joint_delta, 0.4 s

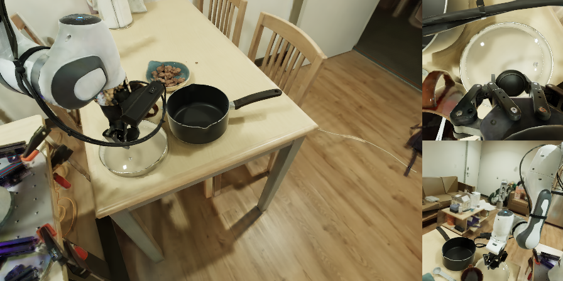R joints -11 18 14 -157 -35 173 -93, 362 73 59, 0 0 -100, -75 -66 0, 54. Camera 356 -416 584, 31 54 -78, 87 -49 0

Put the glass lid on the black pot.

R270303793444887378192460
